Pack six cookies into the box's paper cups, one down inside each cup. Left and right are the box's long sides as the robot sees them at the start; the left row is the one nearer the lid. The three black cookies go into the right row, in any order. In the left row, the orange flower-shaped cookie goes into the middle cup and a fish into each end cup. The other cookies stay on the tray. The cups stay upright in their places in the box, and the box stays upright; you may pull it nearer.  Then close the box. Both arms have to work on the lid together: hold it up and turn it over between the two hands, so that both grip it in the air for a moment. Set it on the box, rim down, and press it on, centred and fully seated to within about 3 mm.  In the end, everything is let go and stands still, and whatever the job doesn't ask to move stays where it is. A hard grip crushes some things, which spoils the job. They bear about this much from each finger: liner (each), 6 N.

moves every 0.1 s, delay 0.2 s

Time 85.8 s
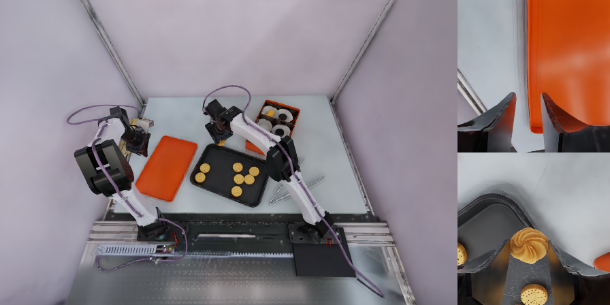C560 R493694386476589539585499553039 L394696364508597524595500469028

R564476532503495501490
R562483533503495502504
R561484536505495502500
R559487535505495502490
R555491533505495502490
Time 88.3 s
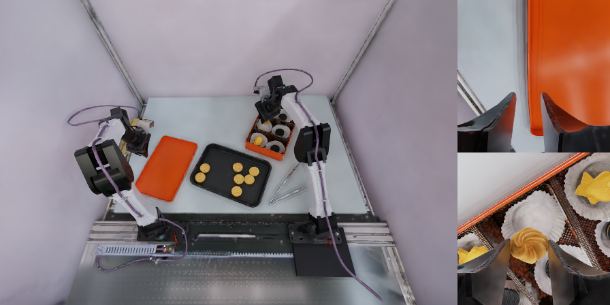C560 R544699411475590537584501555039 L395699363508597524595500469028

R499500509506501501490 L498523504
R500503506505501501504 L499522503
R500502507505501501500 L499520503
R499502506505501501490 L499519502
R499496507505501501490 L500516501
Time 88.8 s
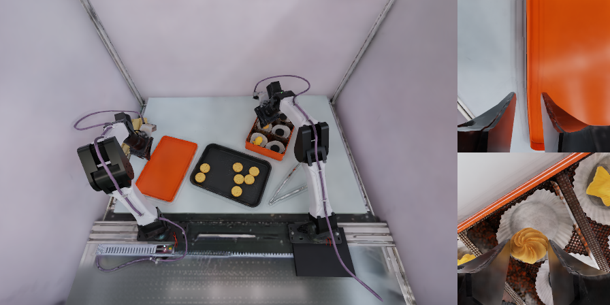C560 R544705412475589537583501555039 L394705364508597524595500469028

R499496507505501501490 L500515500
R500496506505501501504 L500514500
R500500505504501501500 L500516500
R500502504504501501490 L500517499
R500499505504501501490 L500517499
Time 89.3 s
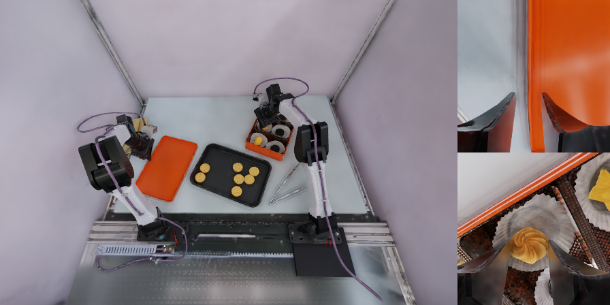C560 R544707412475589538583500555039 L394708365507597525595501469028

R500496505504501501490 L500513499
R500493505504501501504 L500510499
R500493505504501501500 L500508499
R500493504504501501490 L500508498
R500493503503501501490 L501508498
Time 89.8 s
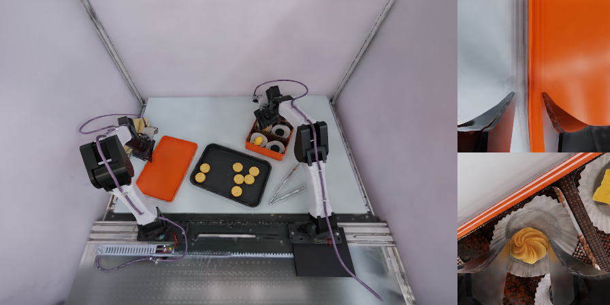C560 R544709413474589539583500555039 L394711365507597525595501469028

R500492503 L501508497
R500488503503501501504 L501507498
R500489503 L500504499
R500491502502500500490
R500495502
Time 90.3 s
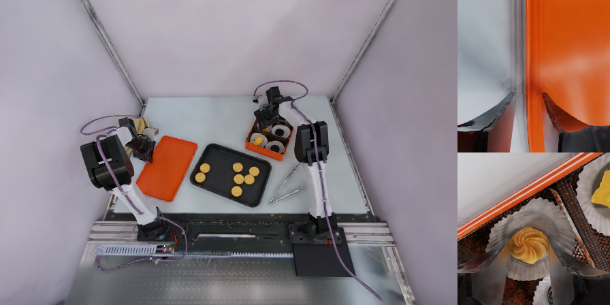C560 R544709413474588540584499555039 L394713364508597524595500469028

hold
R500502500500500500504
hold
R500502500499500500490
R500502500
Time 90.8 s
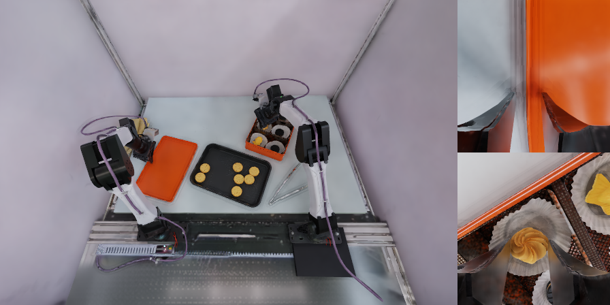C560 R544707414474587542584499555039 L394713364508597524595500469028

hold
R500502500499500500504
hold
R500502500499500500490
hold
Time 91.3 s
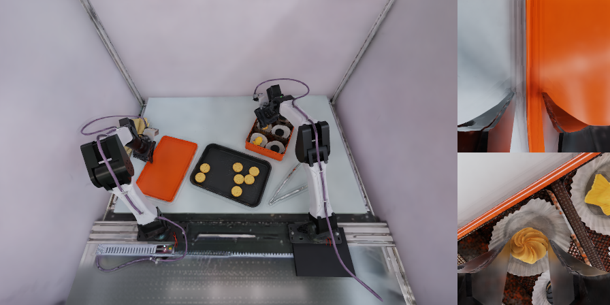C560 R544707414474587542584499555039 L394713364508597524595500469028

R500503499
R500505498499500499504
R500506498
R500505498499500500490
R501505498
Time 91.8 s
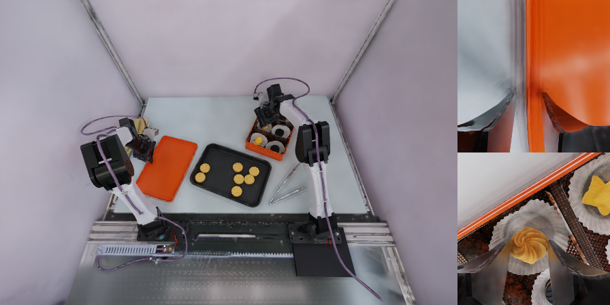C560 R544706414474587542584499555039 L394713364508597524595500469028

R500505498499500499514 L500499500500500500473
R500505498499500500507 L500499500500500500473
R500505498499500499505 L500499500500500500483
R500505498
R500505498
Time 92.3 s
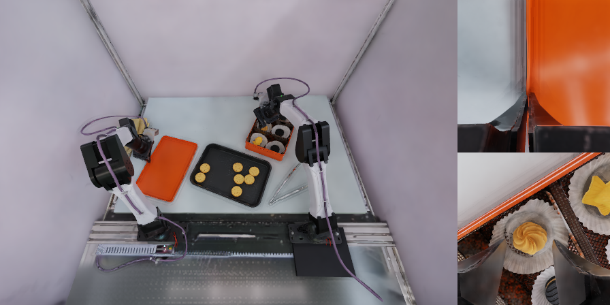C560 R544706414474587542584499555046 L394713364508597524595500469002

R500505498
R500505499
R500494498500500500500 L502487500
R501483498 L504475501499500499499
R501462498501501501504 L522468504497495493499
R500441498503502502500 L540462508495491487499
R495421490509505507500 L561466509493486480499
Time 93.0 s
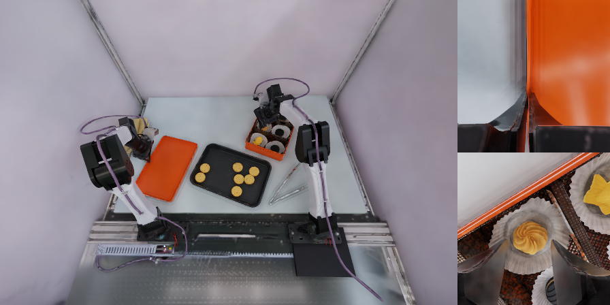C560 R544706413474588540584499555047 L394710365508597522595499469002

R491410479514507510500 L579470509491484473499
R487407460518510514500 L586476506490482469499
R481402458526512518500 L586480505489480467499
R472407458531513521500 L585482505489478466499
R467414459533514522500 L585480508491478465499
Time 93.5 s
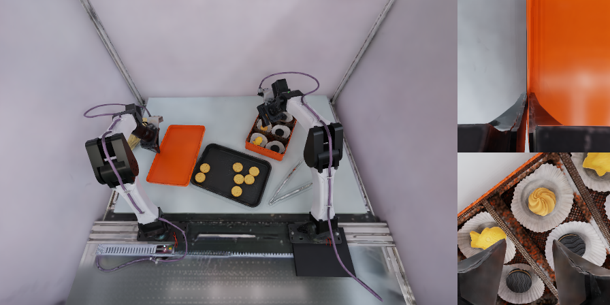C560 R545686400472584547588502547049 L415699370526595520596477485002

R467423460534516522500 L586477512493478465499
R470428458535517522500 L586475515495478464499
R473431455535519522500 L586475517497478464499
R475431453537520523500 L585473516499478464499
R478433455536520523500 L583466519503478465499
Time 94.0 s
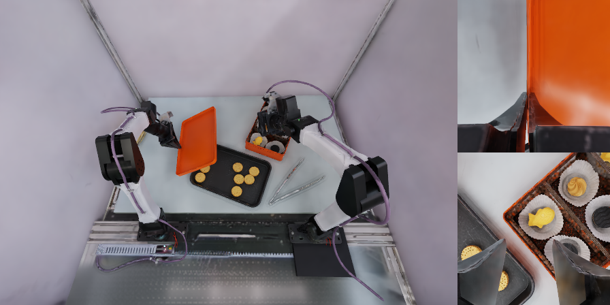C560 R534667374466559573593507537049 L442696373550584520584447513002

R482438456535521522500 L582458523507478465499
R488445463531521521500 L581453527511478465499
R494452468527521519500 L579452529512478464499
R501459477522520517500 L575452529514479465499
R506463483519518516500 L571450529515479466499
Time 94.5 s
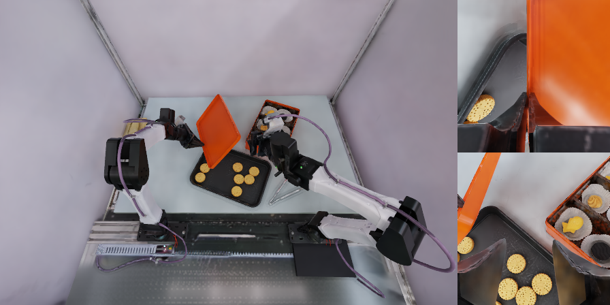C560 R522655352468524592595512530049 L470693376565567535557426535002

R509468492514515513500 L561449529516481471499
R511474498510512511500 L551449529517481474499
R510477502507508509500 L538453526516484479499
R508482501505505507500 L528463522513486482499
R506485500504503506500 L517474516510490487499
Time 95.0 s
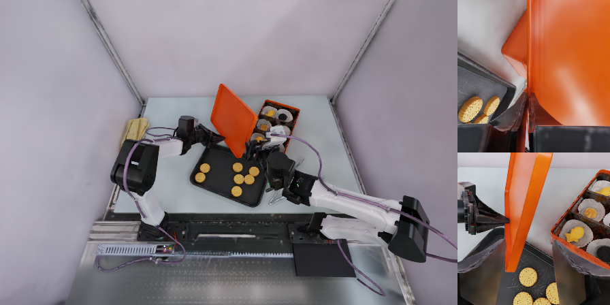C560 R521649348479509597597517520049 L492685381572545553527411538002

R505487499503503505500 L509481511508493491499
R504489499503502504500 L505485507507496494499
R502493499502501503500 L504485505507498495499
R500497499 L505486503508499496499
L505487503508499497499
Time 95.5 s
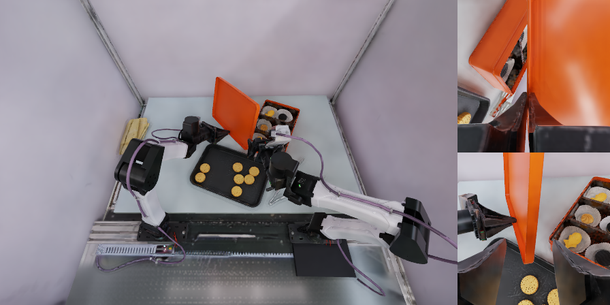C560 R523646348482505598596521517049 L495682384570538560517409537002

R498502499 L505488502507499497499
R498502499 L505490502506500498499
R499502500 L503491502505500498499
R499502500 L501494502504500499499
L500497501
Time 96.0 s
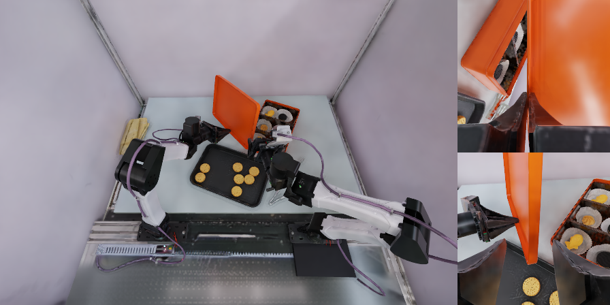C560 R523645348481504598596522517049 L497680385571533562515407533002

hold
hold
L500502499
L500502499
hold
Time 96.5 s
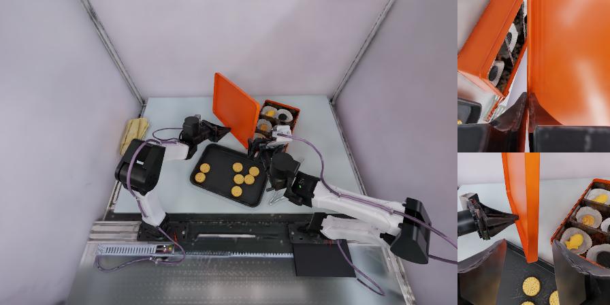C560 R523645348481504598596521517049 L497679385571531563514406530002

hold
R498504512499499499500
R496506523498499500500
R494506531
R493501533499498502500
R491488523501497505500
R489478521504497507500
R489473520505498508500
R491476522505499507500
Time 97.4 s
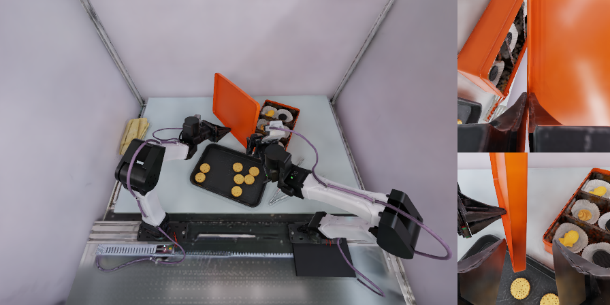C560 R522654357481512597597517517049 L497679385571531563514406530002

R493478518504500506500
R494478516504500506500
R495477515504500506500
R496477516504500506500
R496478516504500505500
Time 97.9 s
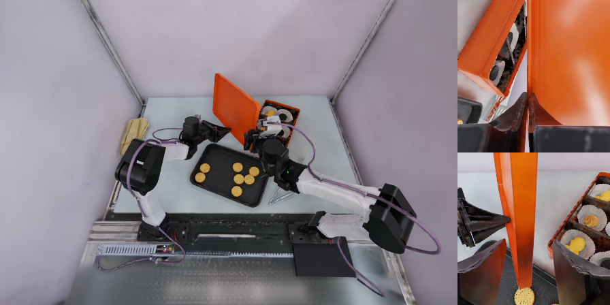C560 R520654361480511597597518518049 L497679385571532563514406531002

R495479516504500505500
R495478516504500505500
R496478514504500505500
R498478511505500505500
R498477508505500505500
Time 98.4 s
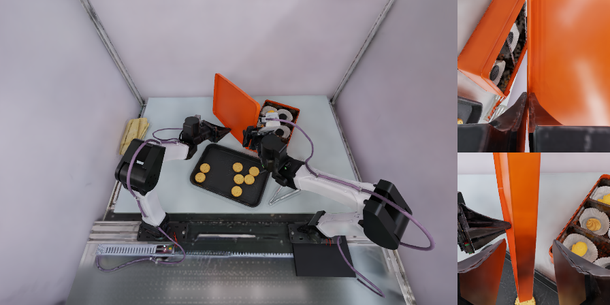C560 R519654365479512597597519518049 L497679385571532563514406531002

R498478508505501505500
R499479507504501504500
R499480507504501504500
R499482507504501504500
R500488505502501503500
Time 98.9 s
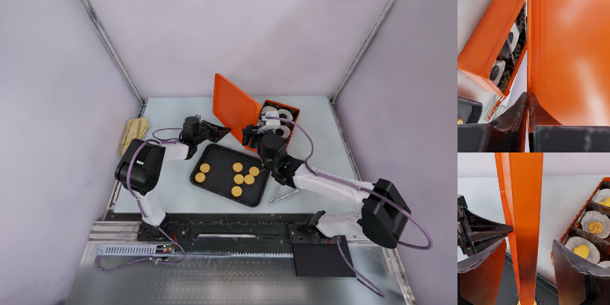C560 R519651366479509597596520519049 L497679385571532563514406531002

R500495502
hold
hold
R500503499
R500503499
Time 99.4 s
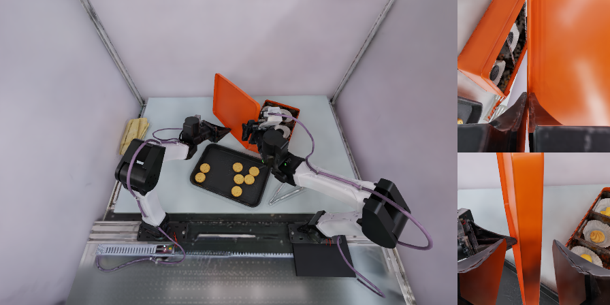C560 R519648367480506598596523518049 L497679385571532563514406531002

R500503499
R500503499
R500503499
R500502499
R500502500
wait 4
R500499500501500500460
R500499500501500500460
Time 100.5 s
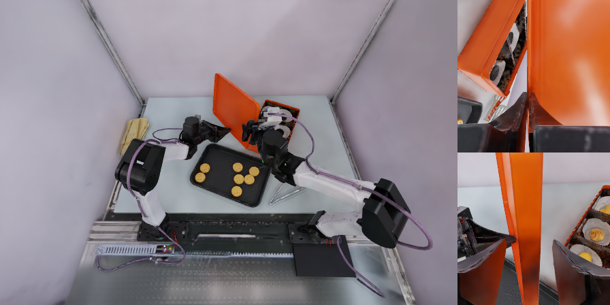C560 R519648367480507598596522518049 L497679385571532563514406531002

R500499500501500500462
R499500500501499500488
R499499500501499500488
R499499500501499500488
R499499500502499497490 L502500502502499497499
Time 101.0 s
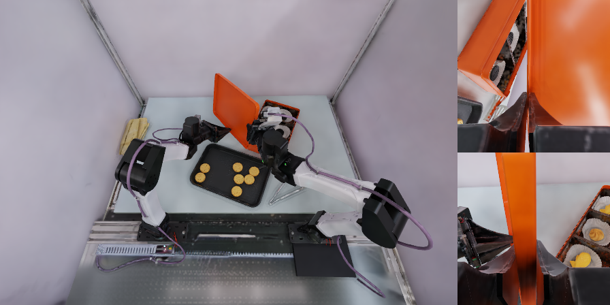C560 R519648367480507598596522518013 L497679385571532563514406531002

R499499500504498494490 L504501503503498494499
R499498500507496490490 L508501505506497490499
R499498499509496487490 L511501506508496486499
R499498499511495485490 L512500508510495484499
R499497498512494484490 L513498508512495483499
R499495499513494484490 L511495509513494483499
R498493498513493485490 L510491508513494483499
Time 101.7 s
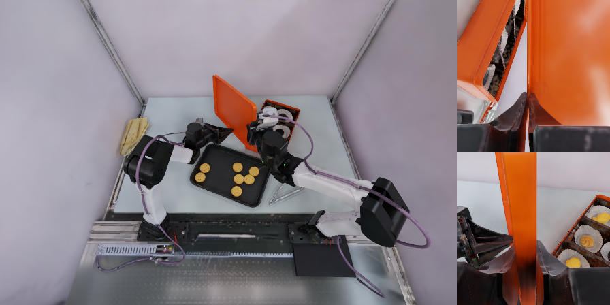C560 R519649367477504597597506523013 L501682387572518568500403526002

R497492497511494489490 L505490506510495488523
R498493497508496494490 L502489504508497492523
R499492498506497498490 L499489504505498496520
R499494498505498500490 L498492504503498497500
R499495498504498501490 L498497504
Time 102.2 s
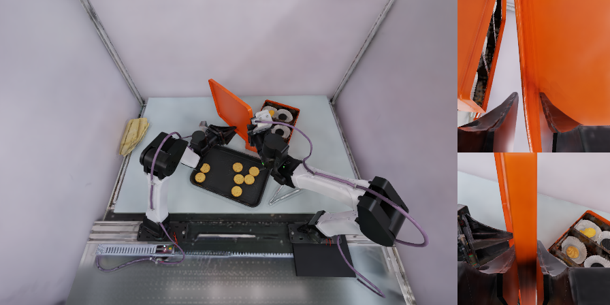C560 R518649367473500596596490527013 L504680388570501571487402515024

R500496498503499502490 L498499504
R500497498502499502490 L499500504
R500497498 L491501495
R500497498 L483502486
R503495501503501497490 L475501482506502504540
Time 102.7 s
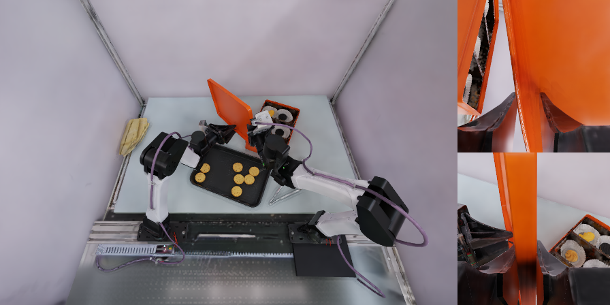C560 R518648367472498596595490528013 L503679388570500572485402514024

R507492504504504492490 L470498481513505509540
R513488508507508485490 L473485493524508513540
R518485512509511479490 L480479499532511517519
R521483515510513475490 L491478503537514520514
R523481518510515472490 L498478507539516522505
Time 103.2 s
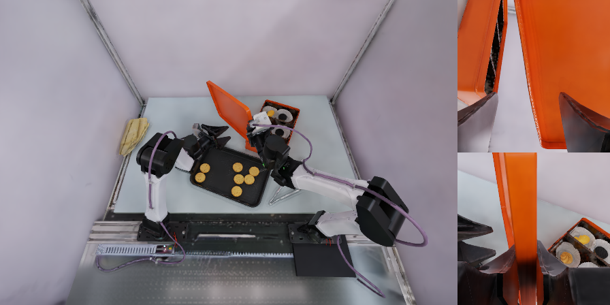C560 R519648368471498596594478528013 L493683385571499571493400505076

R524480520510515471490 L500482511539517523500
R526478521509516470490 L500493512536516525500
R528480521508516470490 L501503515533515526500
R528484520506516469490 L502509517531514527500
R527488520504515469490 L503511520530514526500
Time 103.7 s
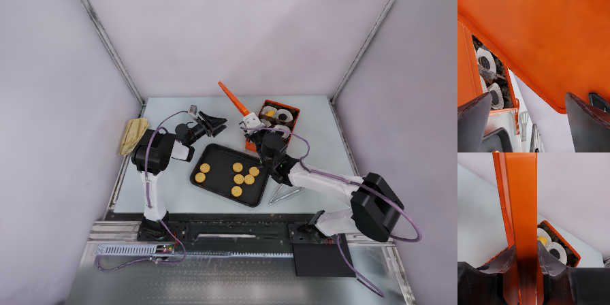C560 R525647372481498598582444515013 L492673392583485554511410458080

R527491519503515468490 L502512522529513526500
R527494519501514468490 L502512524528513526500
R527497519499514468490 L502513525528513526500
R527499519497514468490 L503513526528513526500
R526501519495514468490 L503514526527513526500
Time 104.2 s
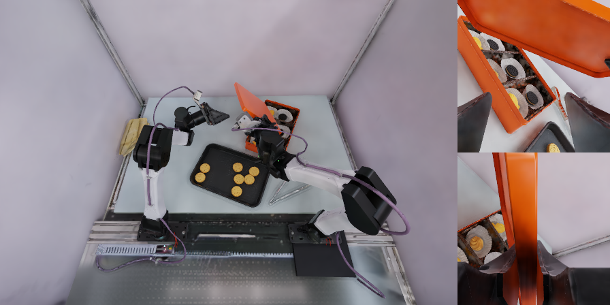C560 R533648378492501600557418506013 L494670403592489537523441423080

R525504517492513468490 L502517526525512525500
R525508516490513469490 L501519525524512524500
R523508514490512472490 L501521521520511522500
R522507512490511475490 L501523516516511520500
R518505509492509480490 L500523509511509517500
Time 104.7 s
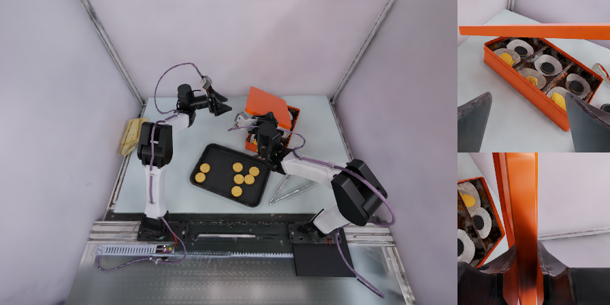C560 R539652384503509600527404507013 L497666417597501524524484404080

R516501507493508484490 L500522505508509514500
R513498505496507489490 L498522498502507510500
R510495504497507492490 L498519493498506507500
R509494503498507494490 L498518489495505504500
R508494503498507495490 L498513489495505502500
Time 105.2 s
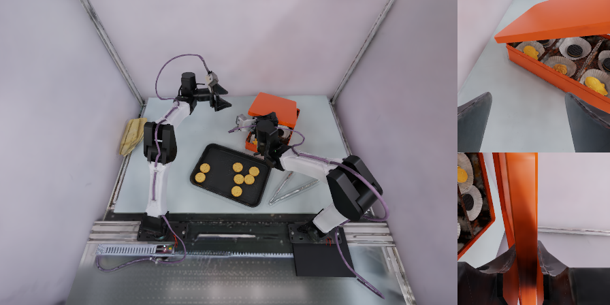C560 R542654386508514599512402513013 L497669423597511521520504402080

R508494503499506496490 L499509491495504501500
R508495503499506496490 L499508491495504501500
R507496502499505497490 L499507492495504501500
R506498501499504498490 L499505494496503500500
R504500500 L499503496498502500500
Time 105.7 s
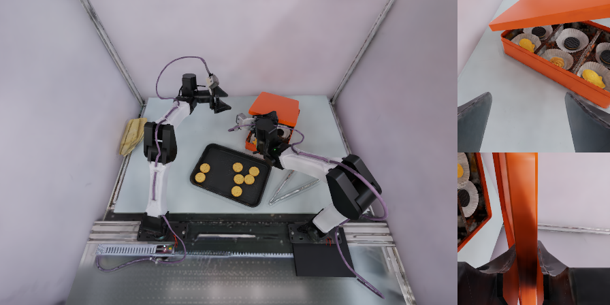C560 R543653386512514598510401513013 L497671421597514518518502402080

L500501497
hold
hold
hold
hold
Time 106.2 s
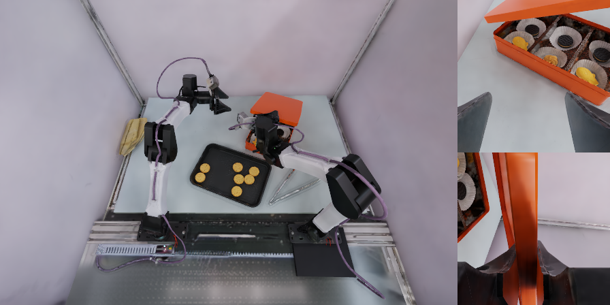C560 R544653386515515598508401514013 L497672420598514515515500401080

R500508503
R502516506500501500490
R502522507
R502524506
R501516502
R501514499
R501515498 L499498501
R501518497 L500497501
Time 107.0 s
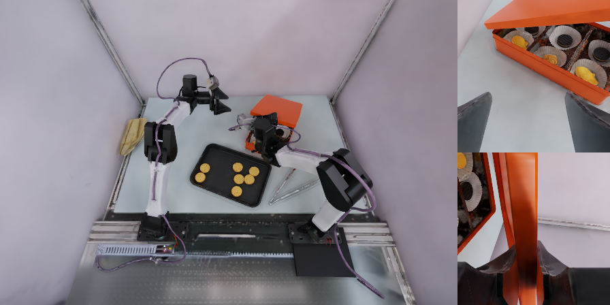C560 R545659389517516597508401515013 L497673420598514515515500401080

R501517497 L500497501
R501516496 L500497501
R501514496 L499497501
R501516496 L500498501
R501518496 L500498500
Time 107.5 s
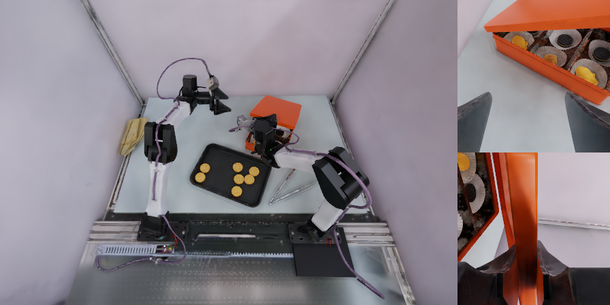C560 R545662390517515597509401514013 L497673420598514515515500401080

R501516496 L500498500
R501512496
R502509496
R502509495
R502509495
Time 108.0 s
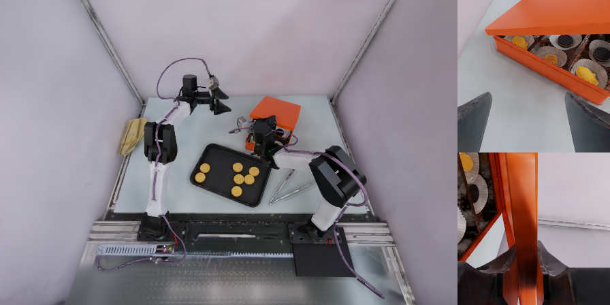C560 R544664390517515597508401514013 L497672420598514515515500401080

R502510495
R501508496
R499503498
hold
hold
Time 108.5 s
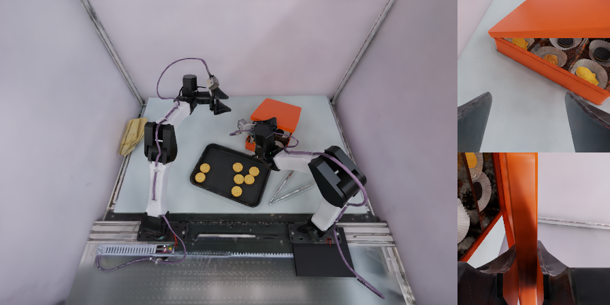C560 R545666389517515597508401514013 L497672420598514515515500401080

hold
L500498500
L500498500
L500498500
L500498501
L500498501
L500498501
L500498501
hold
L500498500
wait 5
R497513493500501500508
R493526487
R494526488
R490535485
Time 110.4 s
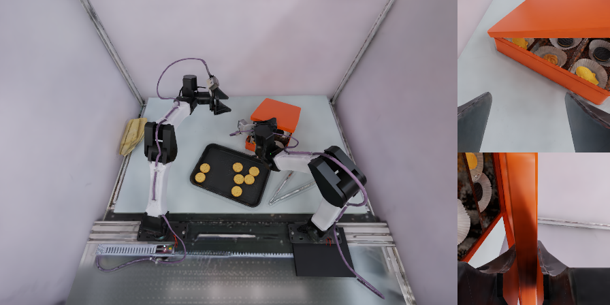C560 R545667388516514598509401513013 L497673420598514515516500401080

R490538483499501500508
R491537483
R493537484
R495531488
R497526490
